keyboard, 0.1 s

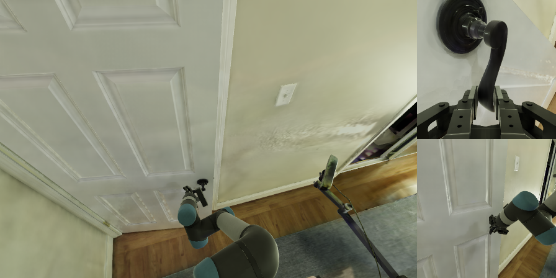R -93 1046 452, -2 75 67, 43 61 -67, 18. Camera 1117, 0 78 62, 100 0 0

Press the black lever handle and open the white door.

> r2 s4 j1 x18
